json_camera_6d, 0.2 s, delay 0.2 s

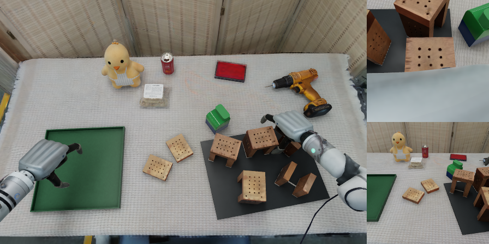R 288 49 836, -56 43 71, -17 -89 41, 97, tips -23 69 144, -25 155 149, -37 81 95, -41 87 70, -53 92 57. L -316 131 719, 35 45 82, 23 -89 39, 85, tips 0 75 139, 12 150 148, 23 82 97, 37 84 82, 59 86 88. Camera 902, -2 -41 -91
{"right": {"position": [0.288, 0.049, 0.836], "rotation": [-0.810, -0.111, -0.576, -0.170, -0.895, 0.413], "gripper": 0.097, "thumb": [-0.023, 0.069, 0.144], "index": [-0.025, 0.155, 0.149], "middle": [-0.037, 0.081, 0.095], "ring": [-0.041, 0.087, 0.070], "little": [-0.053, 0.092, 0.057]}, "left": {"position": [-0.316, 0.131, 0.719], "rotation": [-0.907, -0.050, 0.418, 0.230, -0.890, 0.394], "gripper": 0.085, "thumb": [0.000, 0.075, 0.139], "index": [0.012, 0.150, 0.148], "middle": [0.023, 0.082, 0.097], "ring": [0.037, 0.084, 0.082], "little": [0.059, 0.086, 0.088]}}

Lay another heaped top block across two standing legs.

{"right": {"position": [0.254, 0.037, 0.811], "rotation": [-0.812, -0.085, -0.577, -0.196, -0.892, 0.408], "gripper": 0.102, "thumb": [-0.023, 0.069, 0.144], "index": [-0.025, 0.155, 0.149], "middle": [-0.037, 0.081, 0.095], "ring": [-0.041, 0.087, 0.070], "little": [-0.053, 0.092, 0.057]}, "left": {"position": [-0.316, 0.131, 0.719], "rotation": [-0.906, -0.050, 0.419, 0.231, -0.890, 0.393], "gripper": 0.090, "thumb": [0.000, 0.076, 0.139], "index": [0.012, 0.149, 0.148], "middle": [0.023, 0.082, 0.097], "ring": [0.037, 0.084, 0.082], "little": [0.059, 0.086, 0.088]}}
